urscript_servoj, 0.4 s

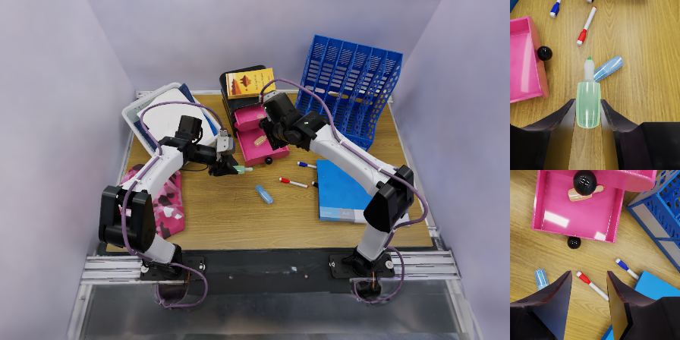R joints 41 102 99 -47 17 6, 365 -39 210, 64 19 -74, 44 -88 15, 37. L joints -14 88 62 -36 61 58, 288 100 157, 2 -90 -43, -100 -2 0, 26. Camera -164 42 953, 48 -1 -87, -1 -100 0
servoj([0.7236, 1.7871, 1.7197, -0.8122, 0.2911, 0.0995]) # right
rq_move(143) # right
servoj([-0.2382, 1.5276, 1.0846, -0.6251, 1.0626, 1.0086]) # left
rq_move(177) # left

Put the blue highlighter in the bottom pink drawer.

servoj([0.9211, 1.3861, 0.9173, -0.2412, 0.3118, 0.1839]) # right
rq_move(142) # right
servoj([-0.2598, 1.5519, 1.1084, -0.5361, 0.9804, 0.9228]) # left
rq_move(255) # left
